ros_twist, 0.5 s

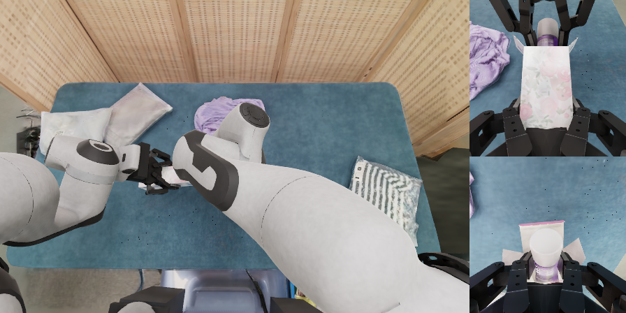R 442 103 132, -14 41 -90, -99 -9 12, 27. L 433 187 111, 8 -70 -71, -99 -11 0, 53. Camera 225 -13 873, 36 3 -93, 8 -100 0

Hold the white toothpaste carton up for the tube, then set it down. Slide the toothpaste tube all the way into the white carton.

right_twist: {linear: {x: -0.001, y: 0.001, z: 0.000}, angular: {x: 0.00, y: 0.00, z: 0.00}}
right_gripper: {position: 0.044}
left_twist: {linear: {x: 0.000, y: 0.000, z: 0.000}, angular: {x: 0.00, y: 0.00, z: 0.00}}
left_gripper: {position: 0.013}
